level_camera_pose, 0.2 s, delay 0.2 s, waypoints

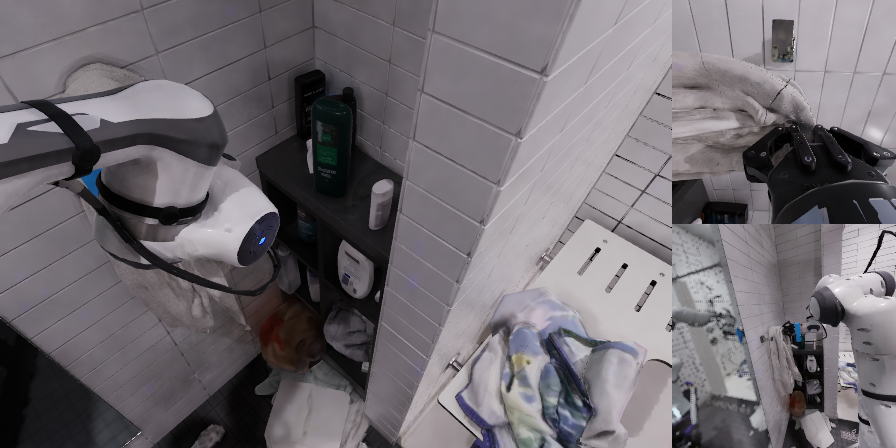R -323 373 529, -71 2 70, -3 -100 -1, 22. Camera 824, 0 76 64, 100 0 0
R419593382429502570497400499022

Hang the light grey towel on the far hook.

R419596384429500570500400500000
